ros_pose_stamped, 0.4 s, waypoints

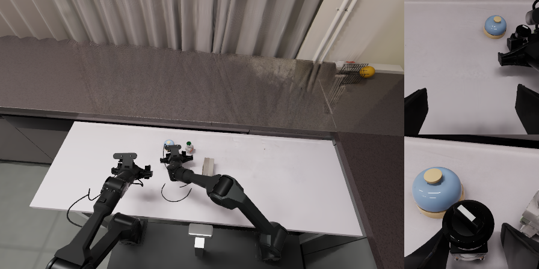R 386 156 31, 77 14 -62, 19 -98 2, 48. L 221 284 179, 68 0 -74, 0 -100 0, 86. Camera -164 -8 1015, 57 4 -82, 9 -100 2
right_pose: {position: {x: 0.3859, y: 0.1562, z: 0.0309}, orientation: {x: -0.895, y: -0.089, z: -0.435, w: 0.033}}
right_gripper: {position: 0.0481}
left_pose: {position: {x: 0.2207, y: 0.2844, z: 0.1792}, orientation: {x: 0.931, y: 0.000, z: 0.364, w: 0.002}}
left_gripper: {position: 0.0860}

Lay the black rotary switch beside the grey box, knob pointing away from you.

right_pose: {position: {x: 0.3895, y: 0.1627, z: 0.0296}, orientation: {x: -0.893, y: -0.099, z: -0.437, w: 0.041}}
right_gripper: {position: 0.0066}
left_pose: {position: {x: 0.2207, y: 0.2844, z: 0.1793}, orientation: {x: 0.931, y: 0.000, z: 0.364, w: 0.002}}
left_gripper: {position: 0.0865}
